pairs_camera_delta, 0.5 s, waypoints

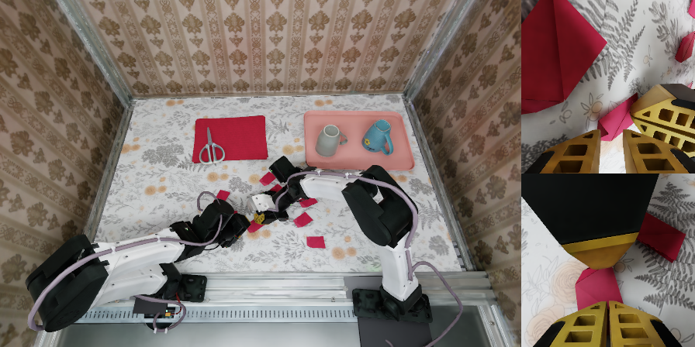R -7 145 880, -67 61 42, -42 -78 46, 0. L -49 163 859, 55 4 83, 59 -72 -36, 14. Camera 851, -2 -50 -87

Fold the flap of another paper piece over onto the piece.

R: position x=+2 y=+3 z=+2 rotation rx=-0.8 ry=+1.4 rz=-0.6 | L: position x=+6 y=-3 z=+2 rotation rx=+0.0 ry=+0.1 rz=+0.0 grip=+1
